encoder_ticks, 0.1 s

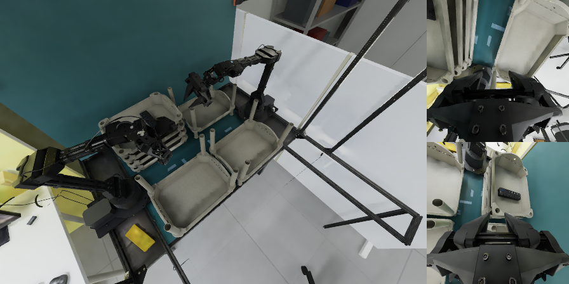R joints -3 -6 0 -19 52 -11, 75 0 344, 30 69 -66, 89 5 46, 36. L joints -16 -25 19 3 96 -36, -54 250 268, 5 -1 -100, -94 -33 -4, 73. Camera -451 275 867, 43 -36 -83, -63 -77 0
2014,1981,2053,1828,2641,1923,36,1863,1763,2264,2080,3144,1637,73

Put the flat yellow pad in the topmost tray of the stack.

2014,1981,2053,1828,2641,1923,36,1747,1757,2291,2079,3132,1623,74
